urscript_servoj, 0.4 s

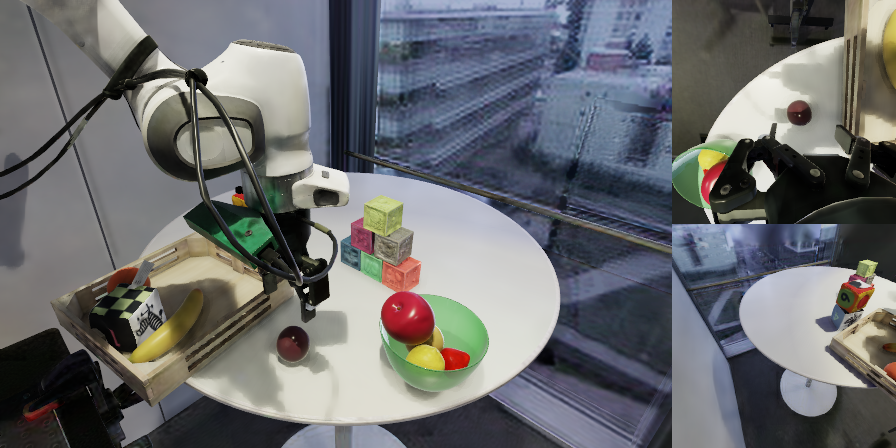R joints 1 2 -15 -145 1 148 -17, 448 -117 105, 0 -1 -100, -4 100 -1, 83. Camera 190 -490 483, 60 64 -48, 72 -69 0
servoj([0.0126, 0.0426, -0.2636, -2.5291, 0.0241, 2.5848, -0.2885])
rq_move(14)

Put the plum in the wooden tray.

servoj([0.0067, 0.1585, -0.2459, -2.5284, 0.0893, 2.6906, -0.3348])
rq_move(16)
